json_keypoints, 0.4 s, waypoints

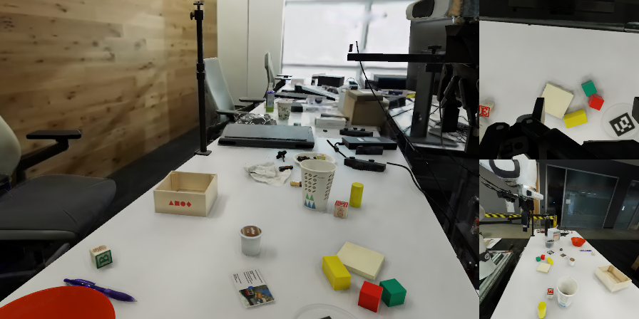R 264 53 266, -8 -6 -100, -7 100 -5, 88. Camera 448 577 400, 26 -90 -34, -96 -28 1
{"arm": {"points": [273.7, 59.4, 385.8, 267.9, -1.4, 269.2, 259.9, 106.6, 263.7]}}

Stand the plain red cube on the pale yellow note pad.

{"arm": {"points": [286.8, 71.8, 354.5, 291.2, 25.1, 236.6, 269.0, 104.0, 233.1]}}
